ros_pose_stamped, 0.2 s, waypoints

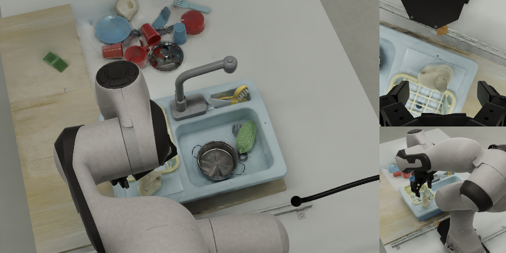R 232 80 215, -10 -3 -99, -35 94 1, 80. Camera -243 109 1294, 45 -12 -88, -26 -96 0
pose: {position: {x: 0.2316, y: 0.0797, z: 0.2150}, orientation: {x: 0.179, y: -0.982, z: 0.005, w: 0.051}}
gripper: {position: 0.0800}

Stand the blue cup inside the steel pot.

pose: {position: {x: 0.2651, y: 0.0750, z: 0.2439}, orientation: {x: 0.121, y: -0.992, z: 0.011, w: 0.036}}
gripper: {position: 0.0796}
